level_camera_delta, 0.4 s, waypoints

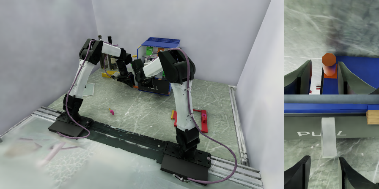R 56 526 860, 38 49 78, 92 -11 -38, 28. L -77 589 958, 22 97 -14, 33 6 94, 27. Camera 627, 0 58 82, 100 0 0

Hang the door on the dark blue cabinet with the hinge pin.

R512482443494502506499 L450467492514512507501
